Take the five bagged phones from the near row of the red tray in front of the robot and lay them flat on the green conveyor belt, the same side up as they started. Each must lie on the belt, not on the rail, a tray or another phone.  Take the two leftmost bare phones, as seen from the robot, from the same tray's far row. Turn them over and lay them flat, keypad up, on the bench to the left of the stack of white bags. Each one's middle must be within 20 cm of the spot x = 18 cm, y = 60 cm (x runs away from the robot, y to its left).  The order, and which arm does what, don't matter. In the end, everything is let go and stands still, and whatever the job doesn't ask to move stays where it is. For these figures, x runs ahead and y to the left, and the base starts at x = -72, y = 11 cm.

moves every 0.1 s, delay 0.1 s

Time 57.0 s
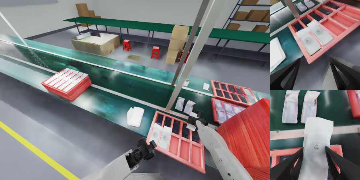C546 R633703346530582550587499450060e611644212 L523699296556567549553516417083e405641209 E500547

R566489561506507497490 L472497495484479494500
R562491560506507497490e512483564 L476497495488481496500
R558495560506507497490e507481568 L477497497491482497500
R548500556505505498490e502480566 L478497498493483498500
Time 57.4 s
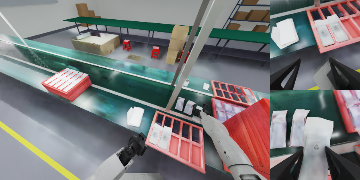C546 R654704363536579550582499443060e615640232 L507696301541574554577503437083e408642197 E500547

R540503554504503498490e498479565 L477499499492482498500
R532506551504501498490e494478564 L478500500492482498500
R526507547503501499490e491476564 L479500500493482497500e521505480
R519501537503501499490e492481549 L494501496496490497500e508502491
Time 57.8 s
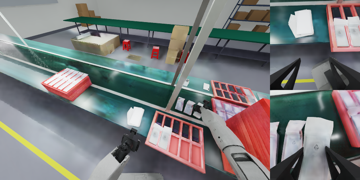C546 R665709376538578550581498441060e614635249 L492695305525579557592500460083e414643188 E500547

R510503528503501499490e491485538 L491501498496490497500
R505504521503501499490 L480500503495485498500
R503505515503500499490 L472500507494481499500
R504508510 L480501503493482497500e526508493
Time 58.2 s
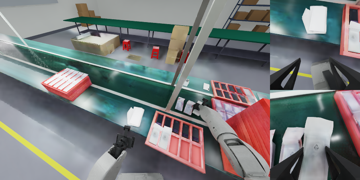C546 R668713384539577550580499440060e611629263 L480694309511582556598500480083e420645184 E500547

R504505509 L483502502493482496500e526508497
R504503509 L477500507494482498500
R503497512503500499490 L474500510495480500500
R502495513503500499490 L485505505494481497500
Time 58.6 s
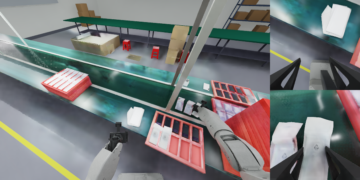C546 R669720383539578549580498440060e608627268 L463693313492587549599502512083e433648183 E500547

R502495511503500499490 L495511501495485496500e544509502
R502496509503500500490 L497513501496487496500
R502495508503500499521 L501522497496493497500
R503495508503500499521 L505529494497497497500
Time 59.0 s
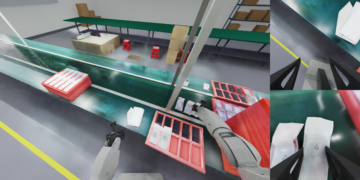C546 R669720384538578550580499440060e607626270 L458698312486590541596502528083e446651183 E500547

R503495507502499499519 L510520496499500497500
R502494507 L508507500
R502493508 L508500502
R502493508 L508500501502501497500
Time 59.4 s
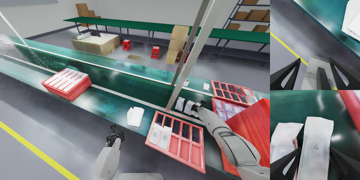C546 R669721384539577550580499440079e607626271 L458704310486592537596502530083e447651183 E500547

R502494506 L508500501
R501497503 L508500501
L505501501
L505501500
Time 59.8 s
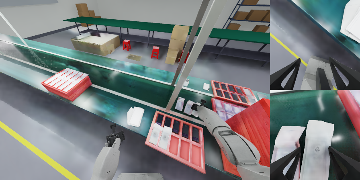C546 R669719386539577551580499441079e607625272 L459703311488591539596501529083e446651183 E500547

L503501500
L502501500
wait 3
R499493497501500499500
R497486494502500499500
